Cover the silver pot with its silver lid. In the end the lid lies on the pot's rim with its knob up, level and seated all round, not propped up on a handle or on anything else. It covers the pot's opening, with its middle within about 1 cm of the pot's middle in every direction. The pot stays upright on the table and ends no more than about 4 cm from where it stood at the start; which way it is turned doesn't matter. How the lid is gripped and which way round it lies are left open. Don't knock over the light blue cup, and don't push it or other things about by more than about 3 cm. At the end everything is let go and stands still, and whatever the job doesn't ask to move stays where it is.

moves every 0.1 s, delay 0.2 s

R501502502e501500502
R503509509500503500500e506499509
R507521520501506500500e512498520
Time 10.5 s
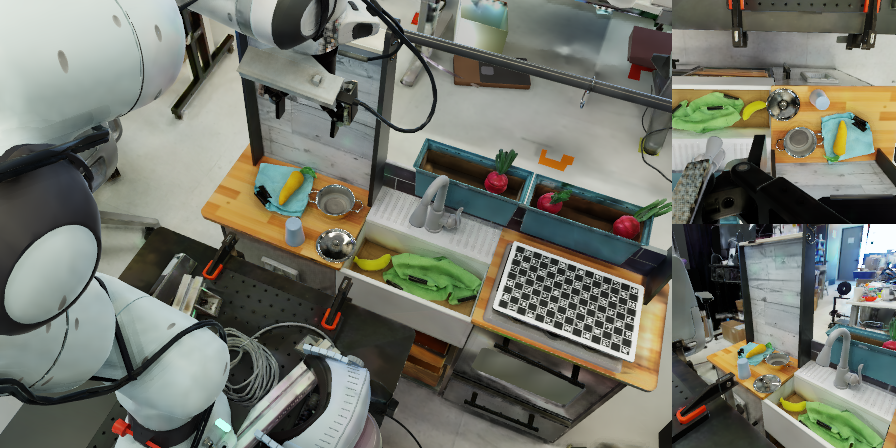C555 R490663408492600499407493537085e437575307

R511535534501510499500e520497534
R513551545501514500500e527498549
R514566553500517500500e533501562
R516580558500520500500e537506574
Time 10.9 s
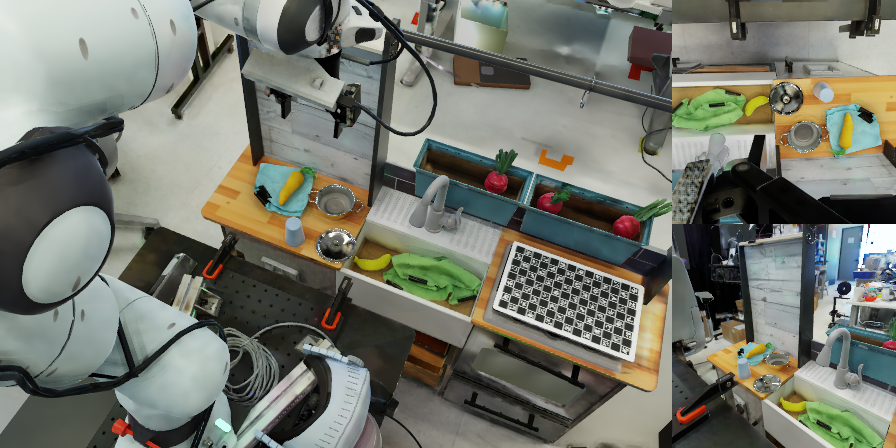C555 R492670414493600500410494544085e440574314

R517591560500522499500e538513584
R517601560501524498500e536522591
R515609556501526497500e533531595
R513616549501526495500e528541597
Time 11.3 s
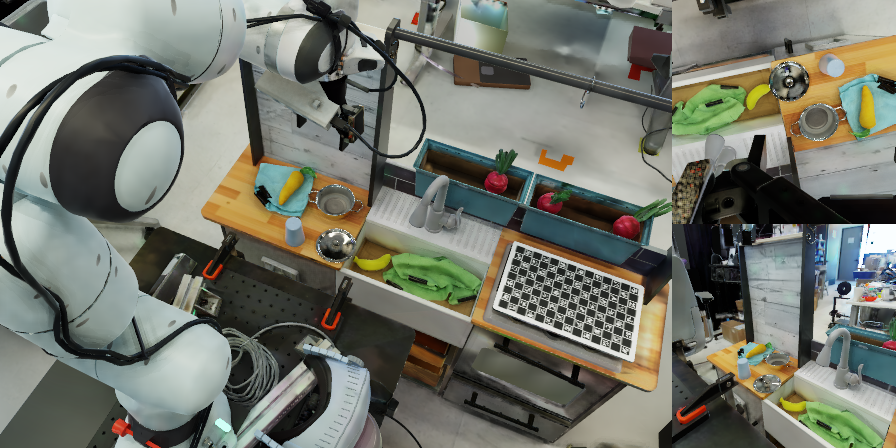C555 R496695429496600503421495561085e449577333

R512620540501526494500e522551596
R511620530501525493500e516559592
R511618520501524492500e510565585
R511612511502522491500e505569577
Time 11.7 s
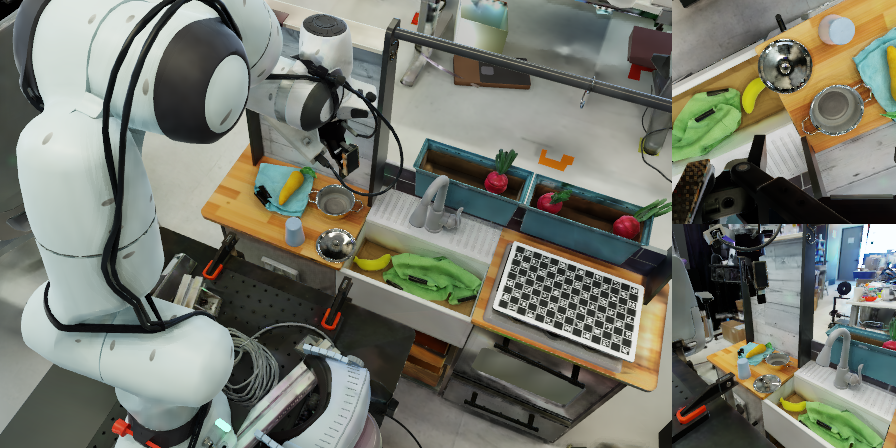C555 R498735441503600504442498581085e457591362

R510604504503520491500e500570567
R509593498504517491500e496568557
R509579495504515491500e493563546
R508564493503512492500e492555536
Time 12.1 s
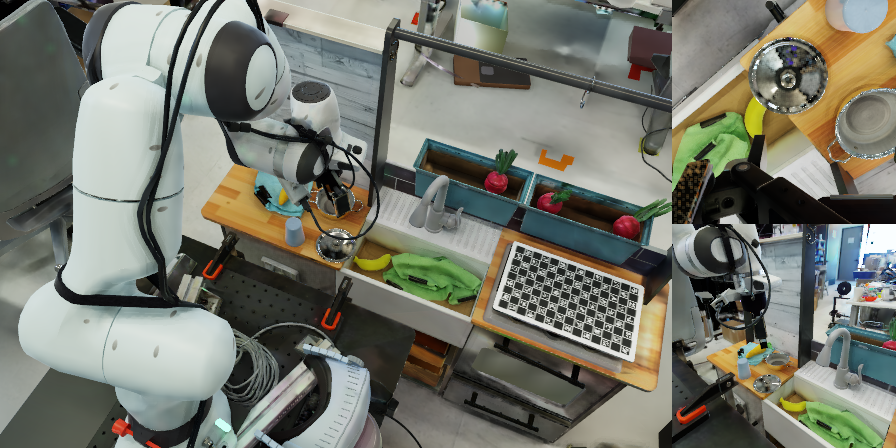C555 R498763440510599505457500590085e458606379

R508548495503509493500e491544526
R507530499502506495500e492530517
R507515502502504496500e494517510
R507504504501503497500
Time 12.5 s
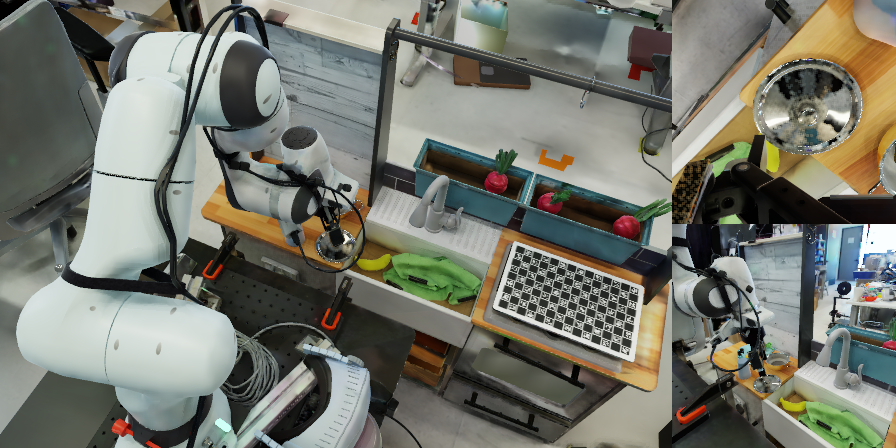C555 R499781436517598506465500594085e457620389

R506499505
R505497504
R503498502
R502499501
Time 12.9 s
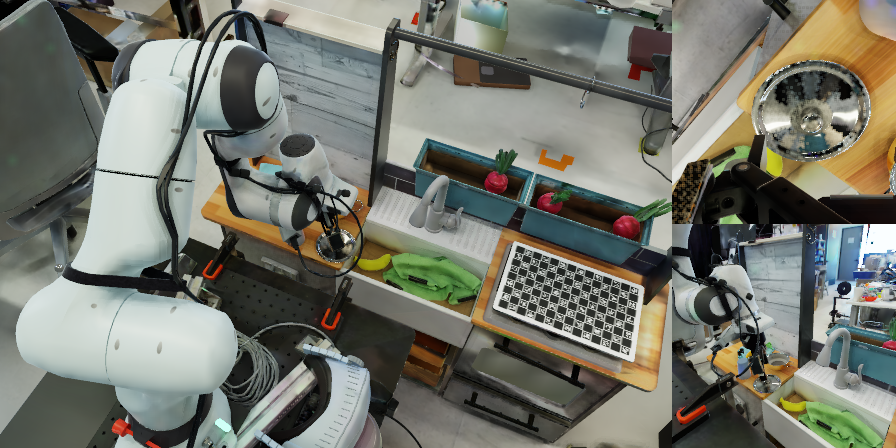C555 R500782437519598507468500595085e456623390

hold
hold
hold
hold
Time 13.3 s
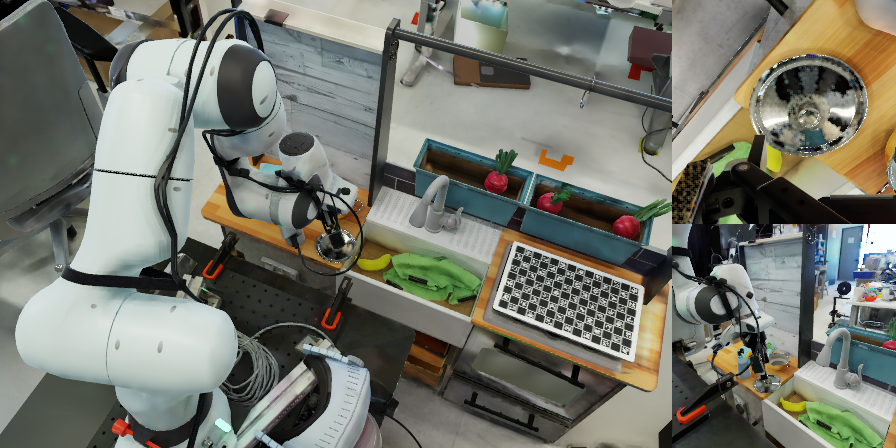C555 R500781438520598507468500595085e456623390

hold
hold
hold
hold
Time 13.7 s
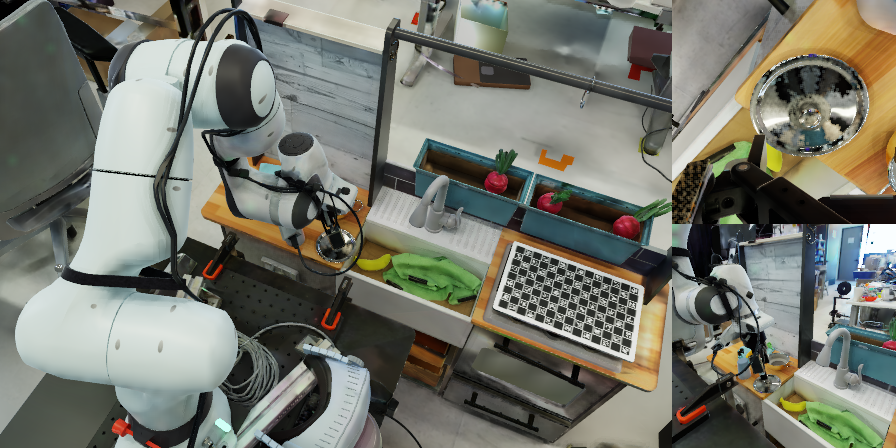C555 R500782437520598506468500595085e455623391

R501506497500500501460
R502510495500500501460
R502513494500500501460
R503513495501500501469
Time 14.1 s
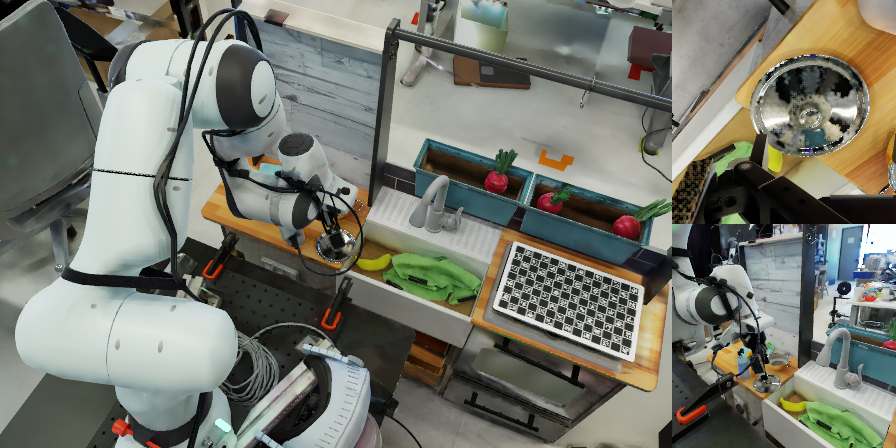C555 R500782437520598506468501595073e455624391

R503511497502500501478
R502510500502500501487
R500509502
R498509504
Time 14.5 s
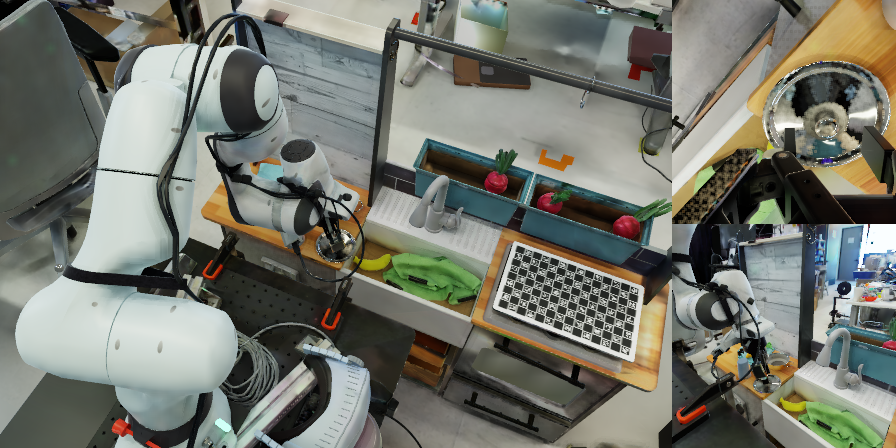C555 R502786434520598504468502595042e456626392

R498508504
R498507504503500501500
R498505504503500501500
R497504503503500501500
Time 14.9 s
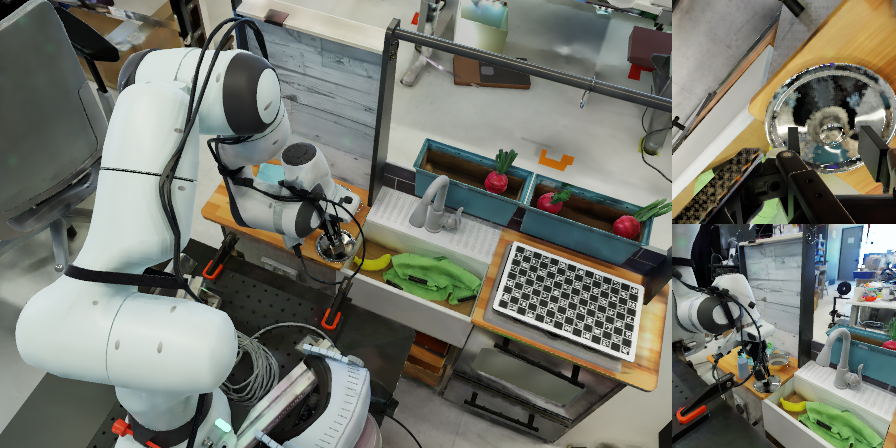C555 R502788434520598504468502595042e456628392

R497502503
R497501503
R497501504
R497501504
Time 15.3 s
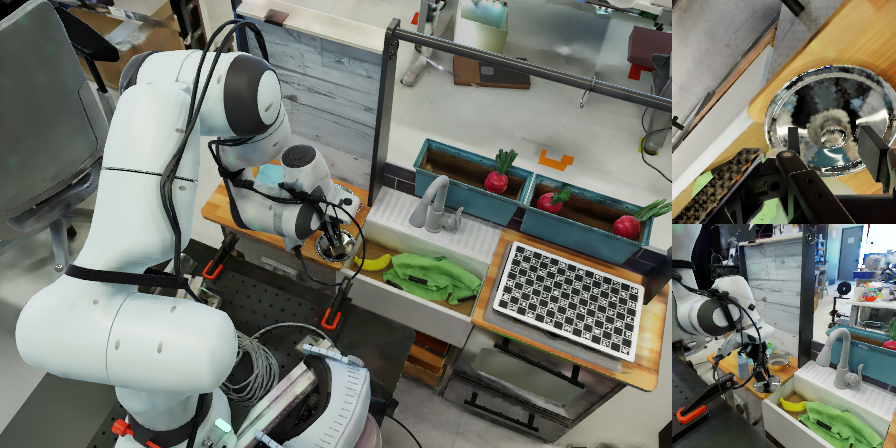C555 R502788434520598505468502595042e457629393

R498501502
hold
hold
hold
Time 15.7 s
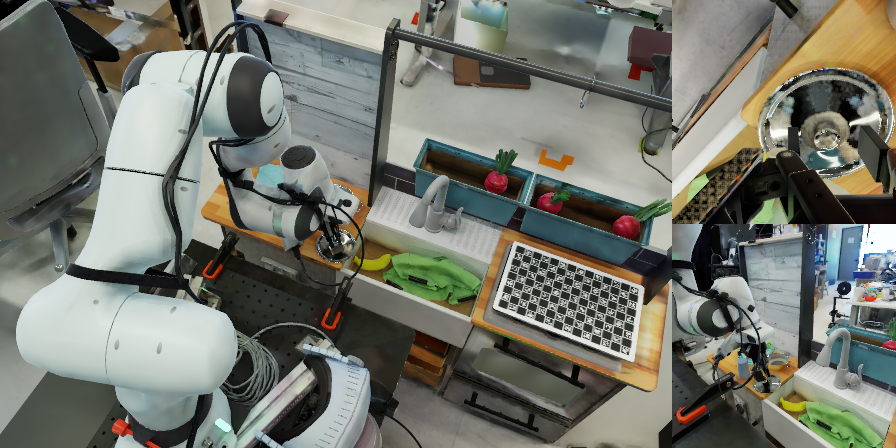C555 R501789435520598507468500595042e457629392

hold
hold
R499499500499499500460
R500499500499499500460
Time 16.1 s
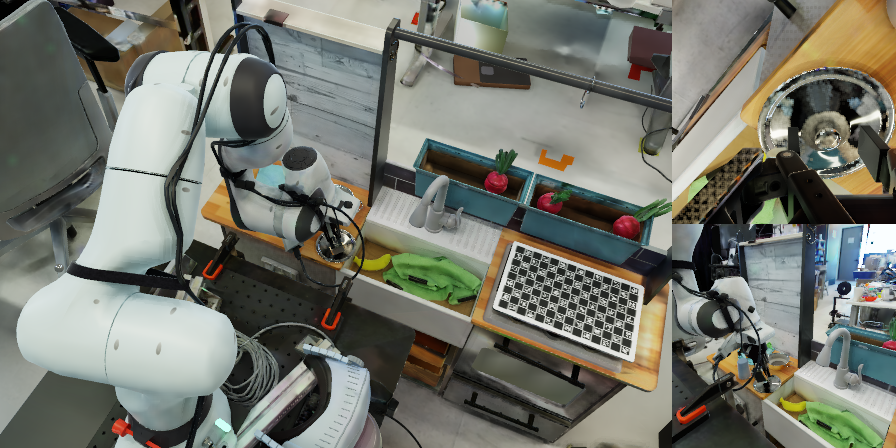C555 R501789435519598507469499595042e458629392

R500499499499499500460
R500499499500500500469
R500499500500500500478
R500499499500500500482
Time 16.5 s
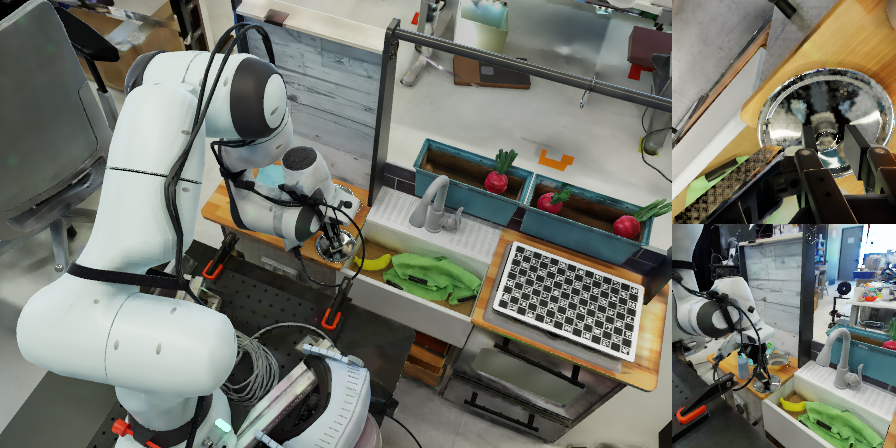C555 R501789435519598507468500595017e458629392

R500499499500500500482
R500492499500499500482
R500485499
R500472501500497500490
R500460502500496500490
R499451509499495500490
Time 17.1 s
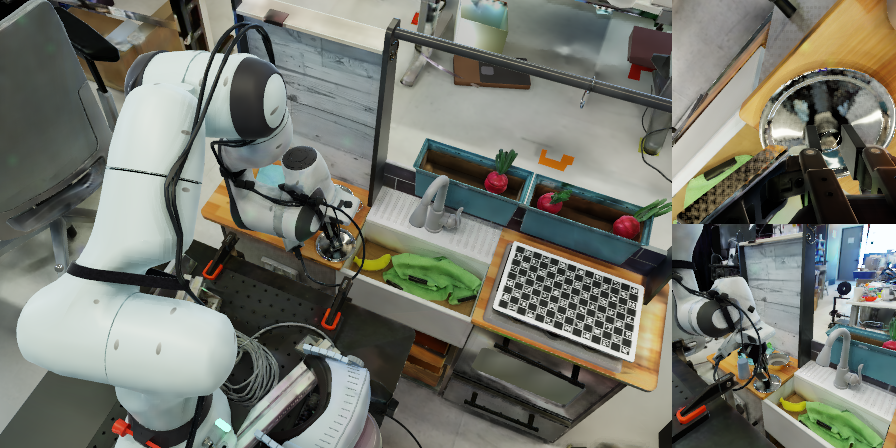C555 R501787437519598508466499594017e458627391

R499446514498495501490
R498455523497495501490
R496466531497495501490
R497479525497496500490
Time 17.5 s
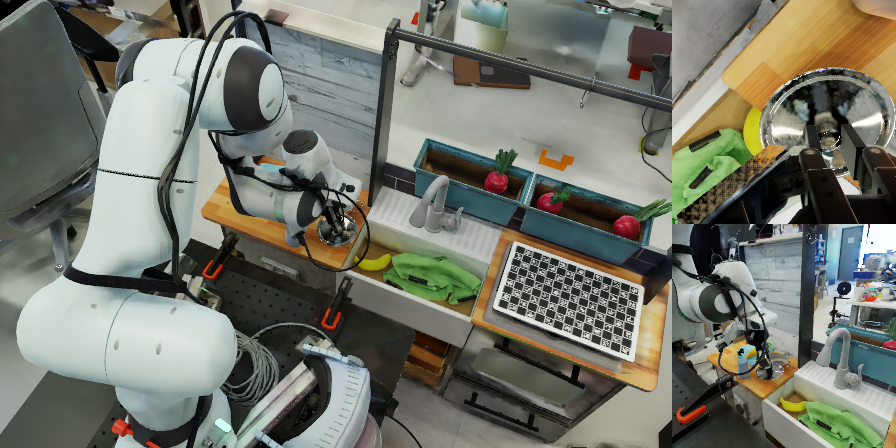C555 R502775444518598511460498592017e457621389

R498490529497496500490
R499497529497496499490
R500500530497496499490
R500503523498497499490
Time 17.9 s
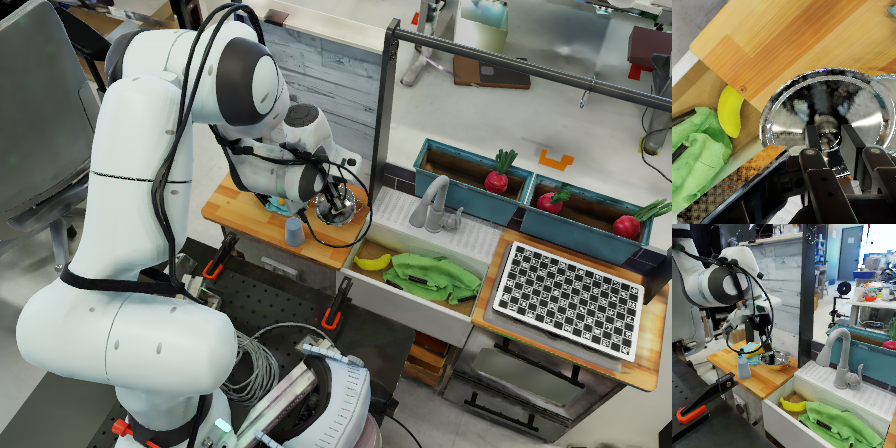C555 R501770452518598511457498590017e457618388

R501505520498498499490
R501506517498498499490
R500506517498498500490
R499505516498498500490
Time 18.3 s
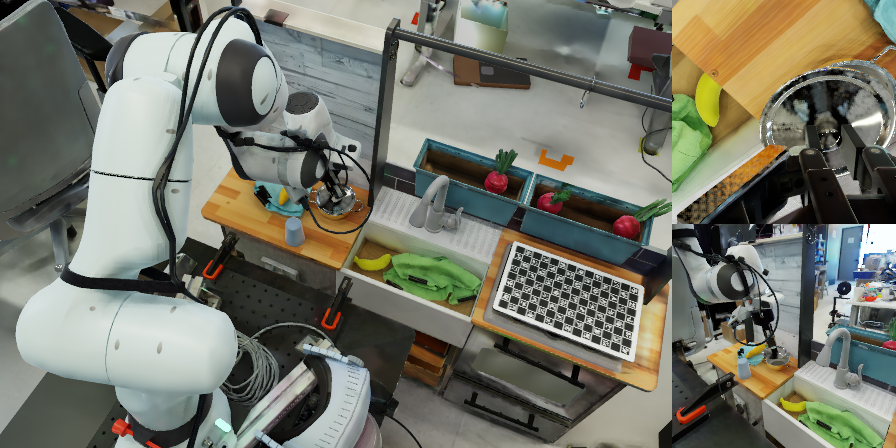C555 R501770458518598511454498589017e456620389

R499504515
R498504513
R499504513
R498504512498499500490
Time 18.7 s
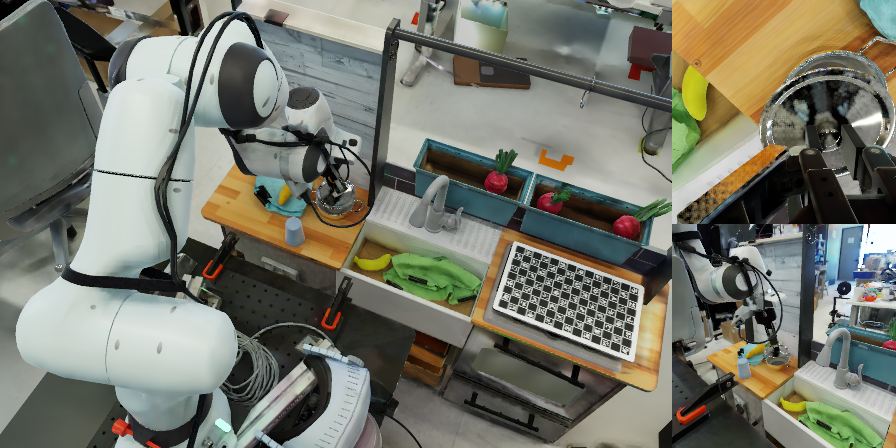C555 R501770462518598512453498588017e456622390

R498504511
R498504507
R498504504
R498504503
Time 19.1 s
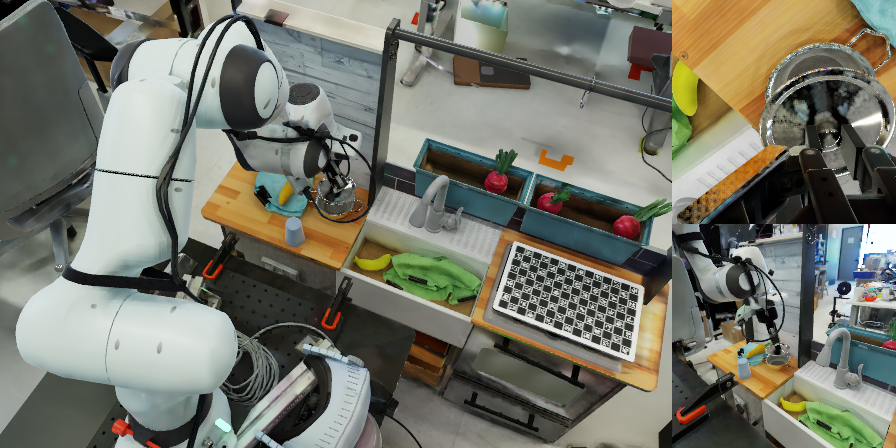C555 R502771465518598512452498588017e456623390

R497504502
R497503502
R498503502
R498502501
